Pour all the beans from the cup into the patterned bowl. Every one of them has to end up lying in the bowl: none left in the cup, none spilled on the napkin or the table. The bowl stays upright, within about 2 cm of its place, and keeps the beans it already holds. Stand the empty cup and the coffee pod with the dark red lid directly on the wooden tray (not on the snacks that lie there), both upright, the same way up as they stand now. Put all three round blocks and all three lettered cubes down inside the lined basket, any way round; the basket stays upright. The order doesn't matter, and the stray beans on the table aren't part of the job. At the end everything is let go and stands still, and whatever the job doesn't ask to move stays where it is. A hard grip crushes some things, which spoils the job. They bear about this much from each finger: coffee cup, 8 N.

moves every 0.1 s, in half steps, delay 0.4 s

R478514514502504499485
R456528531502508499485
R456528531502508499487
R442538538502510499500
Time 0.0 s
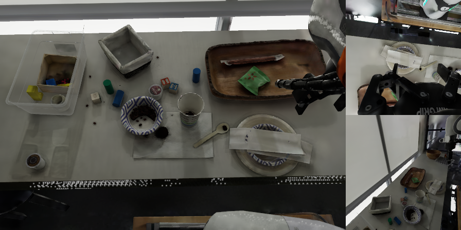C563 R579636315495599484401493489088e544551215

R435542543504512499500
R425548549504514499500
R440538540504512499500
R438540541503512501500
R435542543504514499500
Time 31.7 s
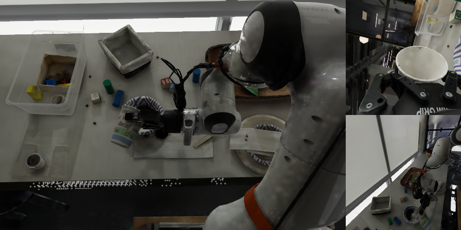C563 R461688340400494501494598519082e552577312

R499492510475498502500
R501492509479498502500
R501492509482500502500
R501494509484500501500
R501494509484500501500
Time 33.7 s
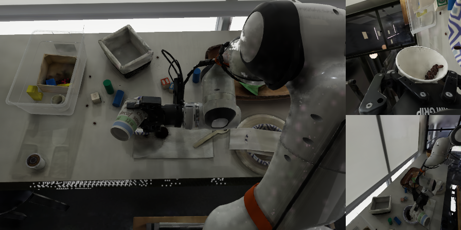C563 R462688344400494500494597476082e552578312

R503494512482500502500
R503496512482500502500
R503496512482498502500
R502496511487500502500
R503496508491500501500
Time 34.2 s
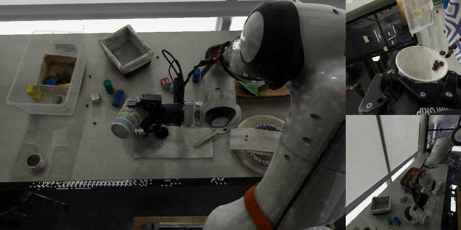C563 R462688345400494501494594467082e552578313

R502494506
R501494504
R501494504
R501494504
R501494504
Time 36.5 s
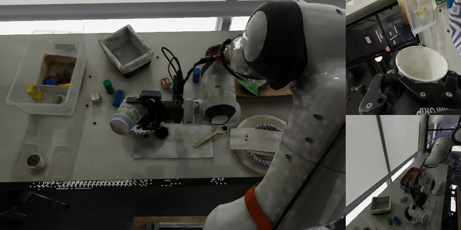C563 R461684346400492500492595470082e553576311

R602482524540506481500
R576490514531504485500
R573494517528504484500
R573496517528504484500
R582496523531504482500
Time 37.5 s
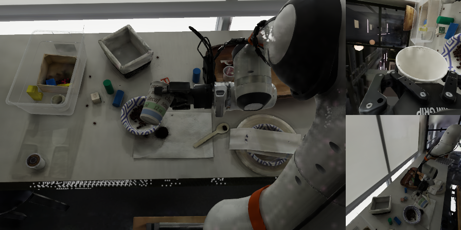C563 R486677354400506504506599512082e557565299

R573498531528504484500
R576500532529504483500
R585500535531504482500
R569500529525502484500
R573498531525502484500
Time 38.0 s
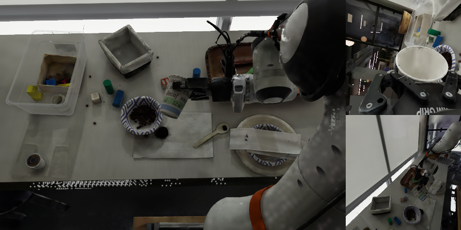C563 R500676359401512507514596526082e560563296

R576498532528502481500
R584500536531504482500
R569498529526504485500
R572498529526504485500
R576500532528502481500
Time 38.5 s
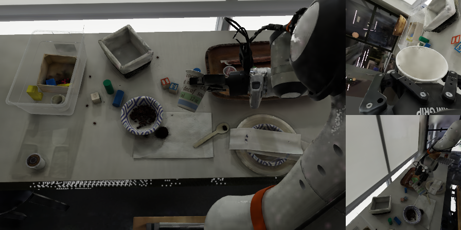C563 R513677365402519511522589539082e563563294

R585502535530502480500
R569500531525502484500
R571502532526502485500
R574504533528502484500
R585508538531502482500
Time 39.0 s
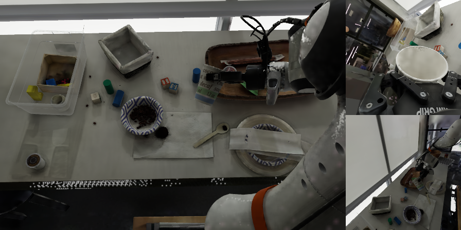C563 R527677370405525517530580551082e565563293

R569508531524502486500
R572510534524502486500
R576514536526500485500
R585516542529500483500
R571516535524500486500
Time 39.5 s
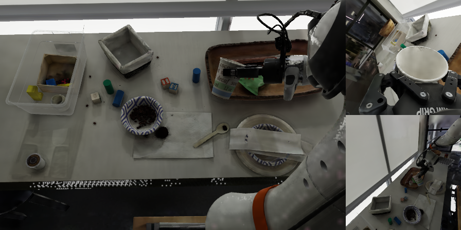C563 R541675376408530524538568562082e568563292

R572516536524502486500
R576516539526502485500
R585514542529502483500
R569514536524500486500
R573514538524500486500
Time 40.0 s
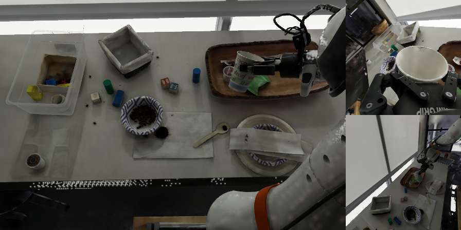C563 R556675382411534531545554571082e572565293

R577514540526500485500
R585514545529502483500
R570514538524502486500
R573514538524502486500
R576514543526502485500
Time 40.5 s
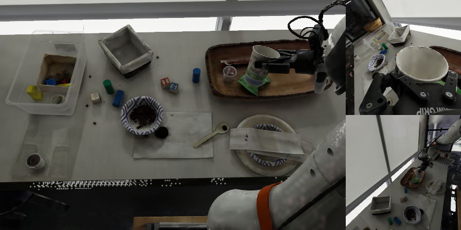C563 R569675387414536537550541576082e575567294

R585512549531502485500
R569512543526502488500
R573516545526504488500
R574520547528504489500
R583522553530504487500
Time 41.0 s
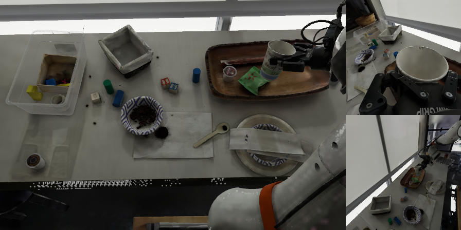C563 R584676393418538543554523581082e580571295

R576544550529504490500
R567566547526504492500
R542584539520504494500
R523588531515502497500
R510578527511502498500
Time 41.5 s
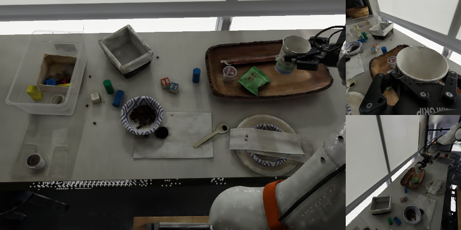C563 R598678398422539549556507583082e585578297

R505554526507502500500
R505542526507504500500
R504534524506504498500
R503532522506504498500
R502532521506504498500
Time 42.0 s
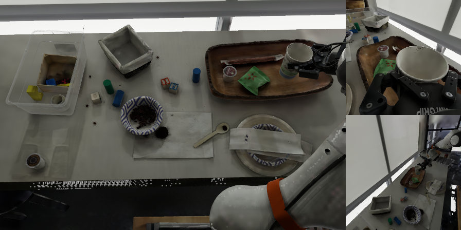C563 R603690399423537551556501583082e591586300

R500530522506504498500
R500530522506504498500
R500530522506504498500
R499530520506504498500
R499524520507504500500
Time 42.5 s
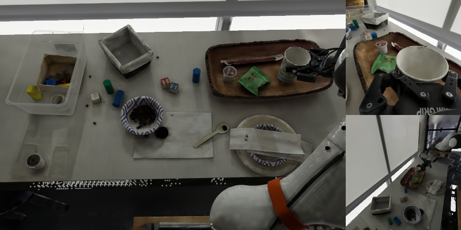C563 R604695400423537551556501583082e592591302

R497520521507504500500
R499514520504504499500
R499510520504504499500
R499508520504504499500
R498508518504504499500
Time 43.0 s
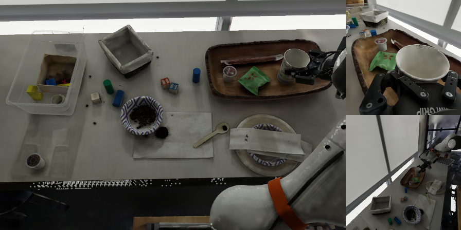C563 R604698400423537551556501583082e593593303

R497510517504504499500
R495510511
R496508508
R498504504
hold
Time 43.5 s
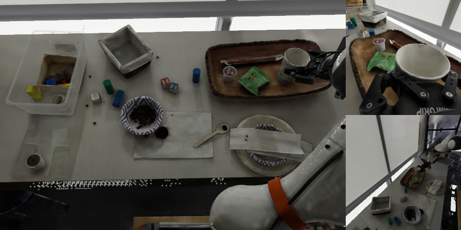C563 R604698401423536553557500582082e593594303

R502498499
R502498496
R502498496
R502498496
R502498496
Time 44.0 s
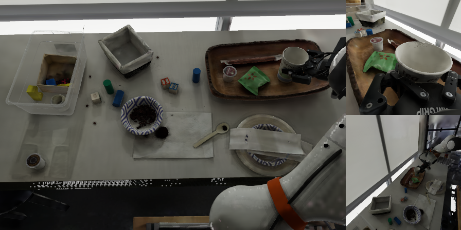C563 R603700403424536554557499582082e593595304

R502498496
R501498497
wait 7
R499498498500500500506
R499498498500500500506
R499498498500500500505
hold
hold
hold
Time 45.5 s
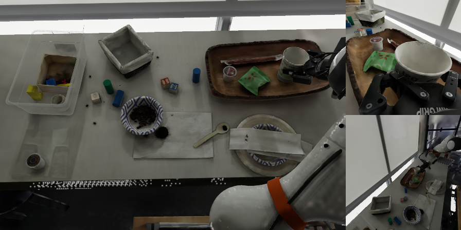C563 R604700403424536554557499582088e593595304

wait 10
R524498482
R547496466
R568476450
R580456440
R560414453
R532382469
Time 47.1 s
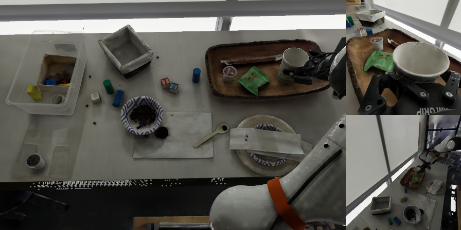C563 R605700402424536554558499582088e593594303

R475384488493488486463
R423400496485484474463
R390444496481482467466
R380484495477482462475
R391512490479484464484
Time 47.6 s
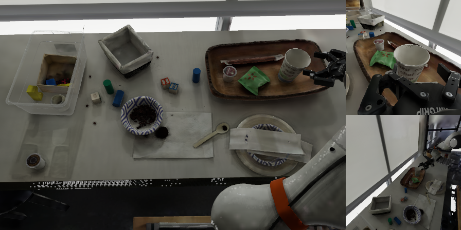C563 R617686395425535557559496581085e593587298

R402528486479486464493
R414532485481488464500
R424528486482488466500
R421522490483488463500
R419520493483486463500
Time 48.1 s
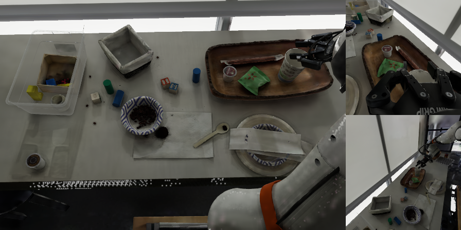C563 R597678397428553545549492587051e579572297

R423516496484488465500
R420514498483486463500
R418516499485486462500
R422514501486488464500
R420514505486488464500
